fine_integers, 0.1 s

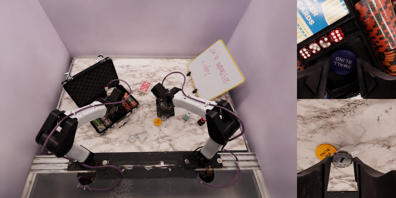R 248 -108 50, 24 0 -97, 3 -100 1, 39. L 285 184 26, 51 10 -86, 19 -98 0, 47. Camera -135 12 889, 51 -3 -86, -2 -100 2
24798,-10786,5030,31105,482,3807,3916,28547,18374,2561,-29686,-2895,-8234,4713

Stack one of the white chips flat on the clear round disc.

23845,-11591,5207,31161,450,3965,2922,28546,18374,2562,-29686,-2895,-8234,3656
